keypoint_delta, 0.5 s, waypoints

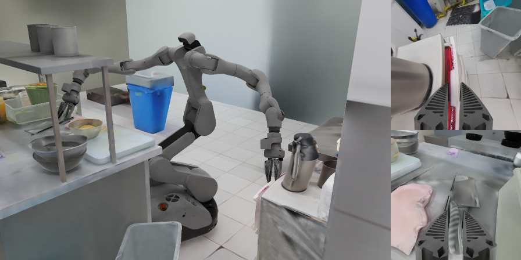R -822 659 2021, -25 75 -62, -95 -7 30, 42. L 386 824 1522, -6 87 -49, -70 31 64, 34. Base. Camera 683, 0 34 94, 100 0 0

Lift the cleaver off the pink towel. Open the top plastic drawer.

R498498503512499496502501496 L500500500497501503503499497 B500500500
